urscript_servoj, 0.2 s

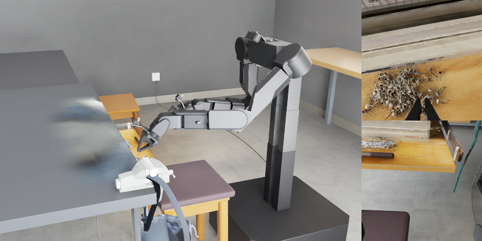R joints 5 5 -1 -106 -4 1 31, 439 -231 58, 94 0 -35, 1 -100 2, 99. L joints 49 0 -28 45 20 9 -50, 685 80 52, 64 -11 -76, -19 -98 -2, 4. Camera 1087 1681 787, -33 -88 -34, -94 35 0
servoj([0.0847, 0.0867, -0.0246, -1.8472, -0.0754, 0.0179, 0.5459]) # right
rq_move(3) # right
servoj([0.8583, -0.0004, -0.4925, 0.7838, 0.3516, 0.1493, -0.8688]) # left
rq_move(246) # left

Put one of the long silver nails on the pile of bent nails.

servoj([0.8509, -0.0164, -0.4993, 0.7999, 0.3841, 0.1615, -0.8511]) # left
rq_move(255) # left
